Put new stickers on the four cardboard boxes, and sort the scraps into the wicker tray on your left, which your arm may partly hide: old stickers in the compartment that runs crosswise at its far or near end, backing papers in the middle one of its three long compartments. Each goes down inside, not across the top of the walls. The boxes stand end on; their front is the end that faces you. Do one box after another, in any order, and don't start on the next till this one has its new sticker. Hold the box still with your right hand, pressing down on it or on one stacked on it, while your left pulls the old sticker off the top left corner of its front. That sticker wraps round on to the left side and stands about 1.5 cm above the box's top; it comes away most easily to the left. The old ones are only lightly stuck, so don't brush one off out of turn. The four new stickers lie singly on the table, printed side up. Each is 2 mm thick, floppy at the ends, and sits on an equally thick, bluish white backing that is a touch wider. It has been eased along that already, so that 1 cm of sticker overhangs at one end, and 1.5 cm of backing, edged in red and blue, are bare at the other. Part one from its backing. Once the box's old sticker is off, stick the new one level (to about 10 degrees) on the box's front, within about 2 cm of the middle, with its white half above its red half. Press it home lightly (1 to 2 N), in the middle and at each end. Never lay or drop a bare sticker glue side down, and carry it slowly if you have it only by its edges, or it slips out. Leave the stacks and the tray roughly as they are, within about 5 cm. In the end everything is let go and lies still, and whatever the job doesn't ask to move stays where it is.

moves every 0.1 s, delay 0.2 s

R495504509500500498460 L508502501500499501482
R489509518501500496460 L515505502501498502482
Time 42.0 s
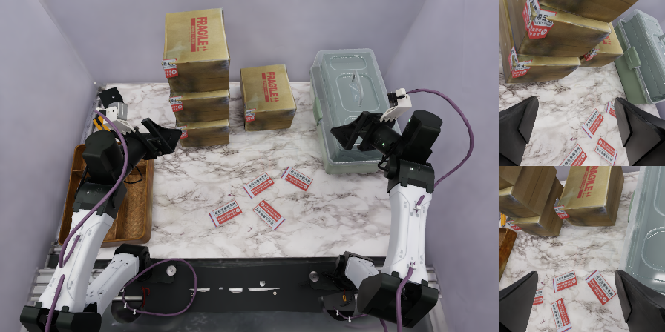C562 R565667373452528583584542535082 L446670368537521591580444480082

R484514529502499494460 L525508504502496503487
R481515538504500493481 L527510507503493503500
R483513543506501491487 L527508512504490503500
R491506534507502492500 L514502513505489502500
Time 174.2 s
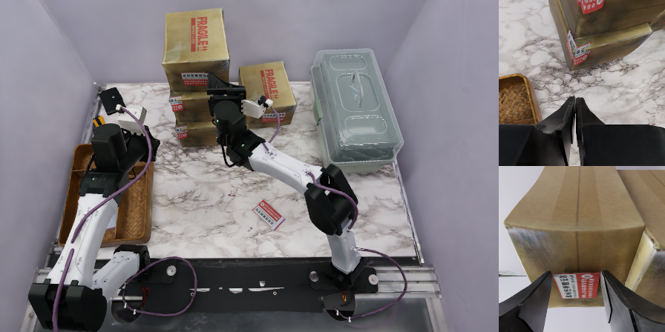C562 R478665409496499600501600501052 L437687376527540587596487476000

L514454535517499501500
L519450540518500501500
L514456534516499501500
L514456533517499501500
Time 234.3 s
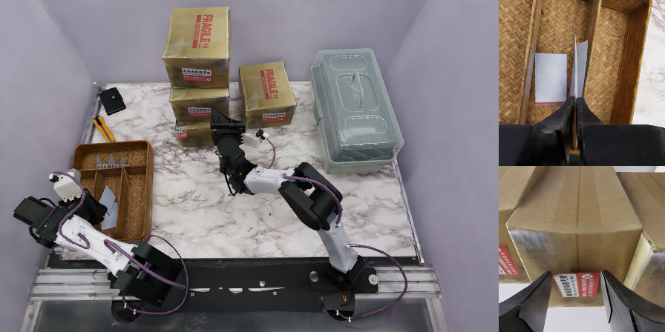C562 R478697403496499600502600501052 L394719331499569572593475526000

L487503504503500508520
L488490504502500507517
L490482503502500505500
L500473510504502504480
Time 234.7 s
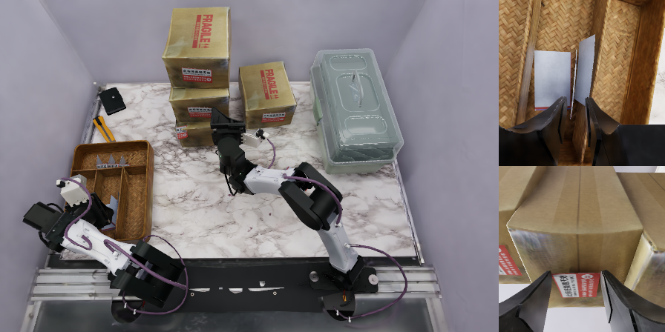C562 R478697404496499600502600501052 L393723332497568573594477525020

L509464518506504505480
L512468518506504504489
L519474523507504503500
L520480525507502502500
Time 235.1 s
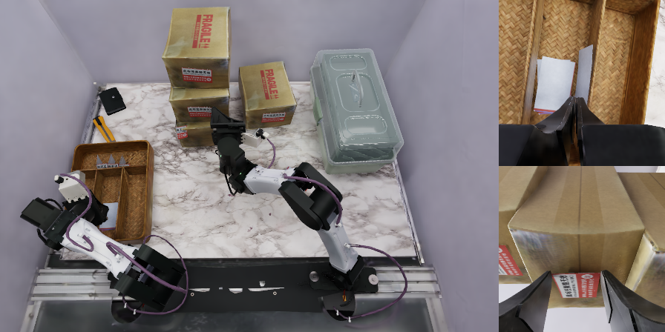C562 R478697404496499600502600501052 L395716335498565576596481519000

L523483531508502502500
L513487524507499502500
L510490525507497502500
L509489528508496502500
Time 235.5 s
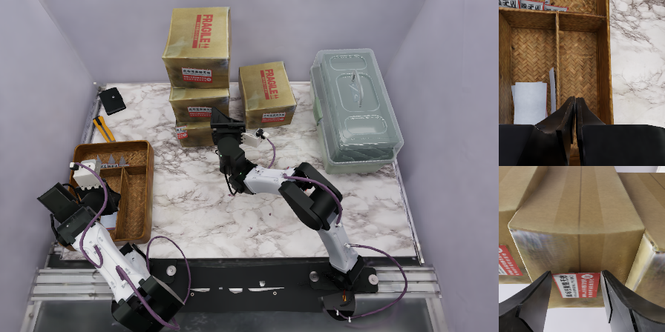C562 R478697404496499600502600501052 L407712343508558581598481504000

L517487534510499503500
L510486528509497503500
L506483530510495504500
L507481533512495504500
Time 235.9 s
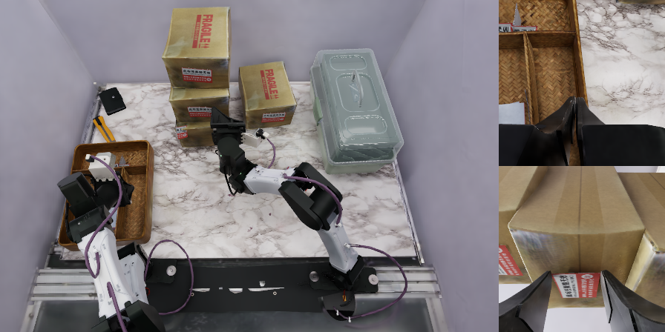C562 R478696404496499600502600501052 L415711349515554583598480496000

L515481538513498504500
L509485532511497503500
L507483534512496502500
L510481536513496503500
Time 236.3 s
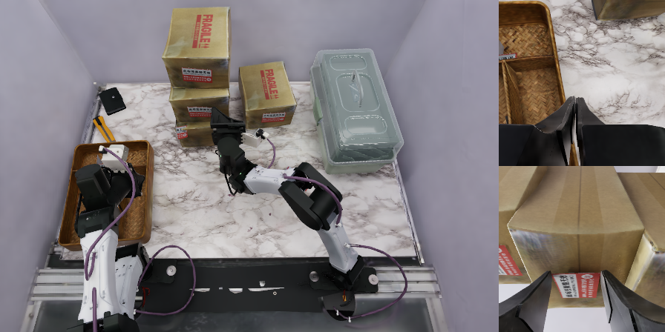C562 R478697404496499600502600501052 L423708356519549585598482488000

L517478541515498503500
L514480534513498502500
L510478536514497502500
L512475537516497501500
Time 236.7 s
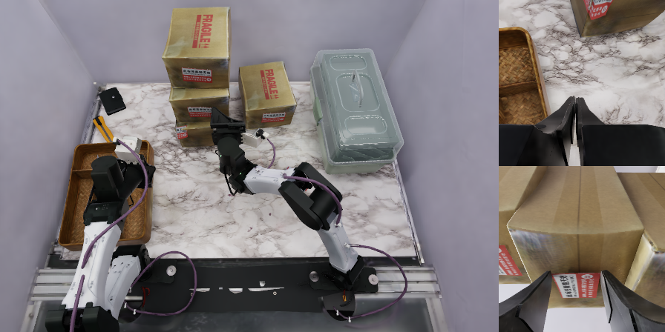C562 R478697404496499600502600501052 L431707364524544586597484481000

L520473542517499502500
L516473535516499501500
L515471537516498500500
L516465539518499500500
